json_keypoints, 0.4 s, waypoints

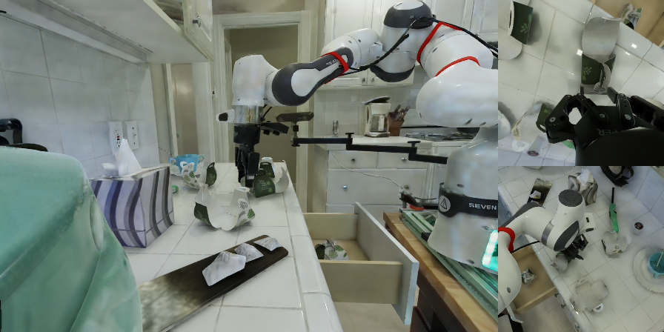R 517 -124 254, 6 4 -100, -44 90 1, 61. Camera 428 550 450, 11 -97 -21, -99 -11 -2
{"arm": {"points": [509.9, -128.7, 373.3, 534.5, -160.2, 253.2, 498.9, -87.5, 254.1]}}

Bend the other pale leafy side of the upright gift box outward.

{"arm": {"points": [556.9, -110.8, 358.3, 537.3, -156.5, 244.1, 508.6, -96.1, 244.5]}}
